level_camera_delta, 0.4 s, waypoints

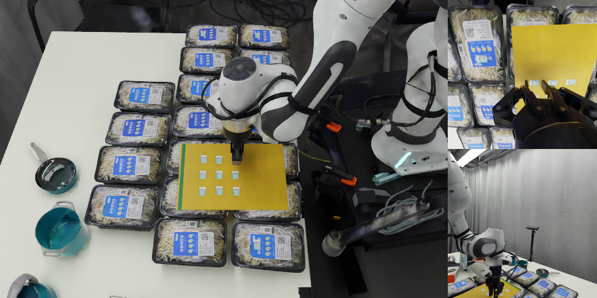R 37 941 590, 1 100 0, -2 0 -100, 40. Camera 1036, 0 84 55, 100 0 0

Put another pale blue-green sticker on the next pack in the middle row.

R502520500500500501501
